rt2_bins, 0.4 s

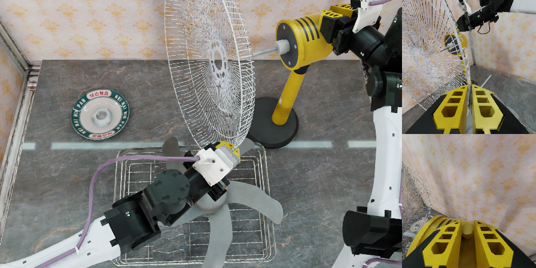R 540 -264 458, 86 49 -16, 50 -87 0, 17. L 270 -66 360, 71 -70 -11, -71 -69 -16, 4. Camera -27 -4 1029, 44 0 -90, 2 -100 1

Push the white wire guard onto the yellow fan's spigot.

0 128 128 128 128 128 128 255 134 107 118 117 130 132 255
